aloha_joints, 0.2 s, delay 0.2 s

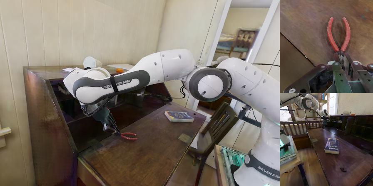R joints 10 67 7 -45 -19 75 -12, 617 86 26, -53 -34 -78, -50 87 -4, 15. Camera 349 594 448, 32 -89 -33, -91 -39 16
[0.175, 1.166, 0.129, -0.782, -0.324, 1.301, -0.202, 0.17]

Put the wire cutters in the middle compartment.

[0.171, 1.119, 0.128, -0.818, -0.321, 1.249, -0.205, 0.00]
